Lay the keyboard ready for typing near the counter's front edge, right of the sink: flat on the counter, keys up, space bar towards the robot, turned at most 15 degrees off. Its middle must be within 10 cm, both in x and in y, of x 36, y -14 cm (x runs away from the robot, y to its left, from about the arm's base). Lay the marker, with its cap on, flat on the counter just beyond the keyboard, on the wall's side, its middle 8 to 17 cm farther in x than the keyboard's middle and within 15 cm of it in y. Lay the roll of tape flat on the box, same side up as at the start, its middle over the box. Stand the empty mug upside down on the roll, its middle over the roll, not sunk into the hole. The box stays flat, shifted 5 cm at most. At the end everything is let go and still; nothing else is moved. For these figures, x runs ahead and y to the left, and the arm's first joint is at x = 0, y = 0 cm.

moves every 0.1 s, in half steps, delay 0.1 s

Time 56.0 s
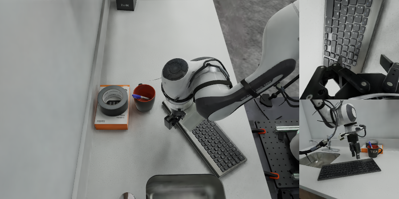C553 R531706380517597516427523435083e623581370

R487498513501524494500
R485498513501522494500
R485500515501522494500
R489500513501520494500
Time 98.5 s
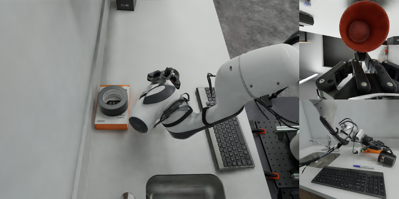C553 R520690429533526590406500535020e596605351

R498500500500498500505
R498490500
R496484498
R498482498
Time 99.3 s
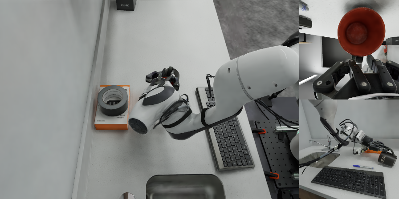C553 R518691429532527591406499534028e596606351

R506498499484500504500
R508502499469500507500
R508504499453500513500
R512506499443502517500
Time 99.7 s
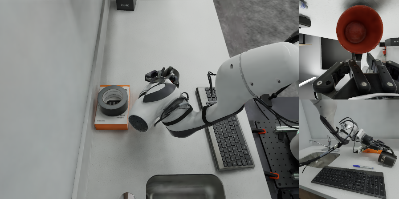C553 R518690429531532590405499533028e597603353

R514506497440502520500
R515510491438502520500
R515514485438502520500
R514516481439502518500
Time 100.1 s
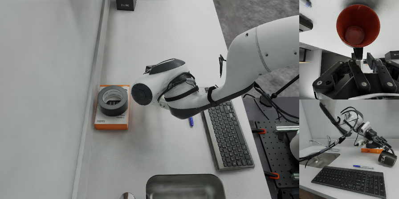C553 R517689431527556578406499533028e604595359

R512518479439502518500
R510518479441500518500
R508518481442500520500
R506516481442500520500
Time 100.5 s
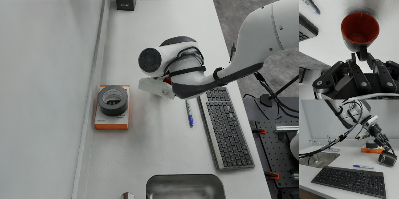C553 R518689430521578560406500533028e611588366

R506516481442502520500
R506514479442502520500
R504514480442502520500
R502514480442500520500
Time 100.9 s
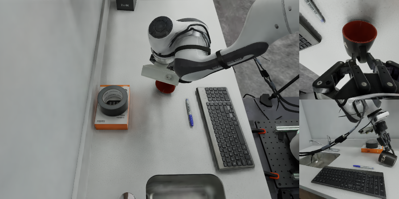C553 R519690430513592536406500533028e617585371

R500514480442500520500
R498514480444500521500
R496512482444502521500
R496512482444502521500
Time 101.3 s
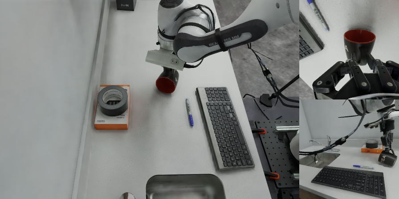C553 R519691429504599510406501533028e620584376

R494508482444502519500
R496506482444502519500
R494504480441500518500
R490502483441500518500
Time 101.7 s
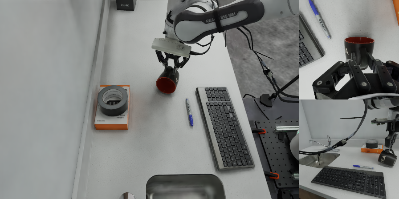C553 R520691428493599484406499533028e621584381

R485502485441500518500
R479502488441500518500
R475504490439500518500
R473504493440500520500
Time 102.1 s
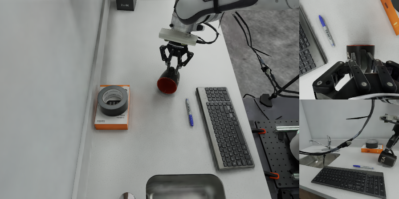C553 R522690427485590459406499533028e621586387

R471504495445500517500
R472504497453500515500
R471502495465500511500
R471500493473500509500
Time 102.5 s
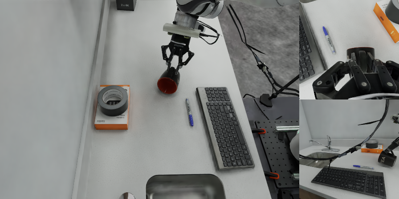C553 R522690427478577440406500534028e619590394

R473498493480500506500
R475496492484500504500
R477496494486500503472
R480496496488502503472
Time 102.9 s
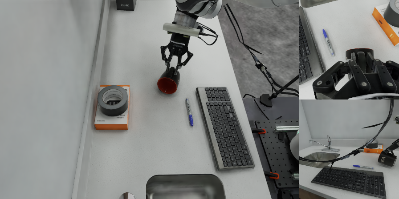C553 R520690426477573436406499533027e617592396

R484500500490502503475
R490504503494502501484
R492504501496502500484
R494506501498500500484
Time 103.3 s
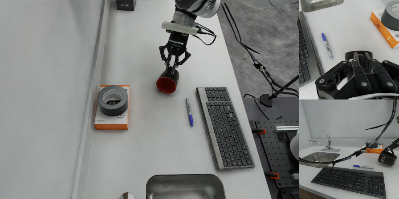C553 R519689426476570433406500533016e616594398

R498506498
R500506498
R502506500
R502506500
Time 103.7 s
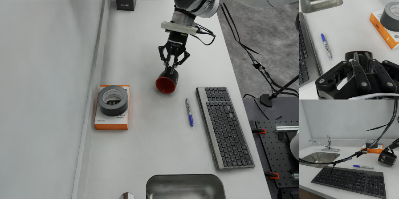C553 R518689426476569432406500533016e616595398

R502470500
R502436500
R502436500
R504438500
R508450497
R512458497
